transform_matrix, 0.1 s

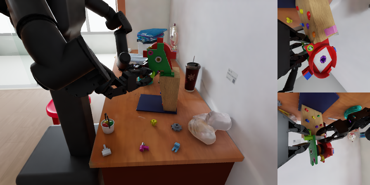R 388 -49 215, 85 53 -1, 2 -3 100, 34. L 412 18 211, 44 -83 35, -49 11 86, 38. Camera 307 -780 552, 3 86 -51, 100 -4 -1
right matrix: -0.527 0.024 0.850 0.388 0.849 -0.026 0.527 -0.049 0.035 0.999 -0.006 0.215; gripper: 0.034
left matrix: 0.753 -0.491 0.438 0.412 0.552 0.108 -0.827 0.018 0.358 0.865 0.353 0.211; gripper: 0.038

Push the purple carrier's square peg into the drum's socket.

right matrix: -0.525 0.028 0.851 0.373 0.851 -0.027 0.525 -0.059 0.038 0.999 -0.010 0.215; gripper: 0.035
left matrix: 0.752 -0.494 0.437 0.397 0.550 0.104 -0.829 0.016 0.364 0.863 0.350 0.203; gripper: 0.078
